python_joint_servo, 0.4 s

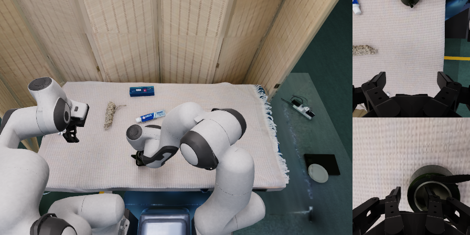R joints 16 21 26 -136 -49 157 130, 373 114 58, 21 -1 -98, -98 -1 -21, 40. L joints 6 -39 12 -150 8 114 60, 332 371 325, 3 0 -100, -100 3 -3, 85. Camera -123 -46 1156, 54 -1 -84, 1 -100 2
right.servo_j([0.278, 0.371, 0.457, -2.371, -0.856, 2.739, 2.271])
right.gripper.move(0.040)
left.servo_j([0.112, -0.673, 0.211, -2.623, 0.136, 1.988, 1.039])
left.gripper.move(0.085)

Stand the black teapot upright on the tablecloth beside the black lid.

right.servo_j([0.284, 0.397, 0.449, -2.352, -0.871, 2.745, 2.281])
right.gripper.move(0.000)
left.servo_j([0.112, -0.673, 0.211, -2.623, 0.136, 1.988, 1.038])
